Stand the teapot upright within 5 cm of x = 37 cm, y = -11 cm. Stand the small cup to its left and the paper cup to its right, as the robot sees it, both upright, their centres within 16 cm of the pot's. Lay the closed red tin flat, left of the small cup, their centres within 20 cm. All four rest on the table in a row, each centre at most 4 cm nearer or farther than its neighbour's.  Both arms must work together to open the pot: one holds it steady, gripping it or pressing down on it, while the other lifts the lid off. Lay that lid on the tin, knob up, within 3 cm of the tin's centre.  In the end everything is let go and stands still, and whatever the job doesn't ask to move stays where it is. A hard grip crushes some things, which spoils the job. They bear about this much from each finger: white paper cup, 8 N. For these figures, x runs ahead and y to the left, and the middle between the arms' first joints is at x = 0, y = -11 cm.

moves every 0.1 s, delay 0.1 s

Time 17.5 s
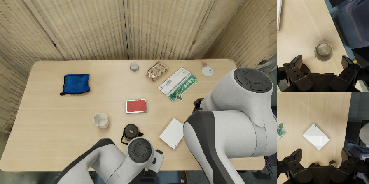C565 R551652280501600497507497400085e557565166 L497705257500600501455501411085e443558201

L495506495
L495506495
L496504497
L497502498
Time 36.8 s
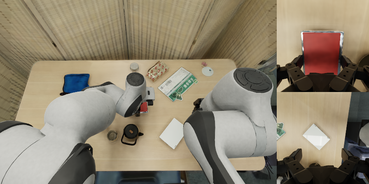C565 R551652280501600497507497400085e557565166 L494714324500600502505503400080e451577246

L497495492497499500490
L497498493496499500490
L498498495497499500490
L500497498
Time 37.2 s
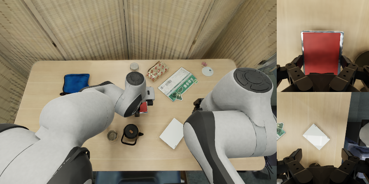C565 R551652280501600497507497400085e557565166 L493714322499600500506500400080e450575244

L501496500
L501497501
L501498501
hold
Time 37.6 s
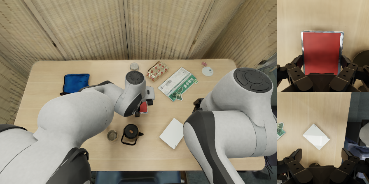C565 R551652280501600497507497400085e557565166 L493713321499600500507500400080e450575244

hold
hold
hold
hold
hold
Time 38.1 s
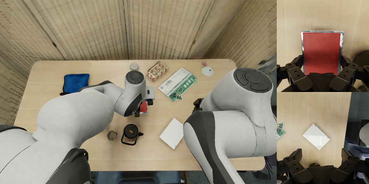C565 R551652280501600497507497400085e557565166 L493713321499600500506500400080e450575244

hold
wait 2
L499494500
L497488499500501500490
L484472491500503500490
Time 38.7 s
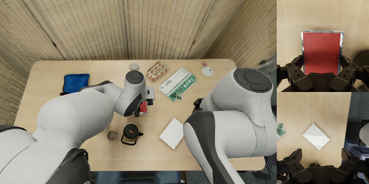C565 R551652280501600497507497400085e557565166 L493712321499600499506499400080e449574242

L471458483500504500490
L457451473500504500490
L447448465501505500490
L448455461501504500490
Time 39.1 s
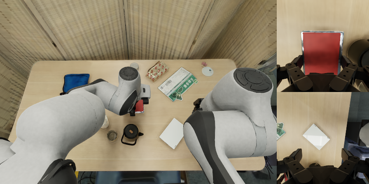C565 R551652280501600497507497400085e557565166 L482700318500600498501498400080e444567233

L452462461501504500490
L458468463501504500490
L460473465501504500490
L461475467501504500490
